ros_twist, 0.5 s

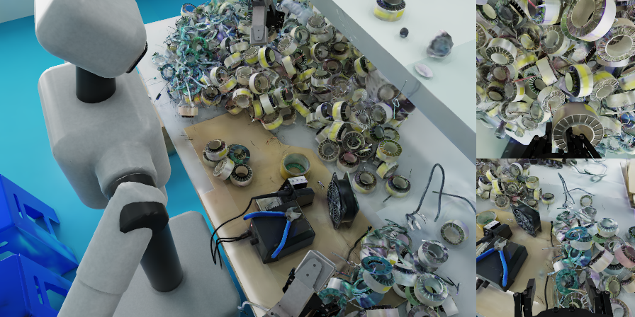R 263 -443 257, 76 30 -58, 37 -93 0, 70. L 557 313 263, 38 15 -91, -79 56 -24, 17. Camera 18 -611 1018, 25 54 -80, 91 -41 0

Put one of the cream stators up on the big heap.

right_twist: {linear: {x: 0.000, y: 0.000, z: 0.000}, angular: {x: 0.00, y: 0.00, z: 0.00}}
right_gripper: {position: 0.070}
left_twist: {linear: {x: 0.106, y: 0.153, z: -0.106}, angular: {x: 0.06, y: -0.24, z: -0.08}}
left_gripper: {position: 0.000}
